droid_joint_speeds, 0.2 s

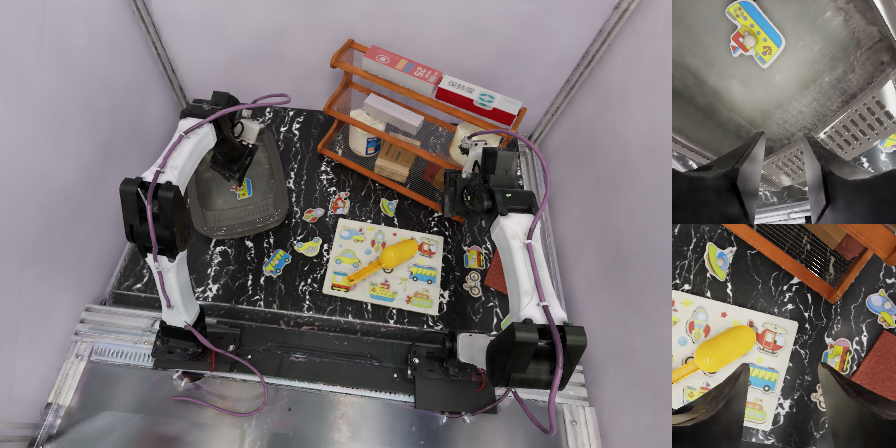R joints 0 73 68 -45 -6 -6, 320 -289 213, 63 11 -77, 15 -99 -2, 53. L joints -7 116 104 -65 3 19, 410 265 138, 24 -7 -97, -43 -90 -4, 32. Camera -165 -34 975, 48 3 -88, 6 -100 1

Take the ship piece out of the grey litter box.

[0.00, 0.00, 0.00, 0.00, 0.00, 0.00, 0.39, 0.17, 0.23, -0.33, 0.72, 0.06, -0.20, 0.61]
